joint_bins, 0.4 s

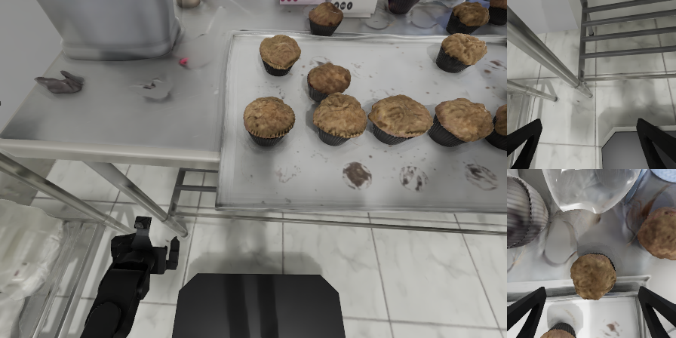R joints -98 40 101 -39 -99 -4 71, 764 -447 107, 34 -2 -94, -10 -100 -1, 97. L joints -30 -10 2 104 1 1 -32, 350 278 -299, 67 10 -73, -3 -99 -16, 99. Torso joints 100. Base. Camera 220 24 298, 50 0 -87, 1 -100 0

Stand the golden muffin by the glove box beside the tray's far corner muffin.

129 128 129 128 128 126 121 248 128 128 128 128 128 128 128 253 128 128 128 128
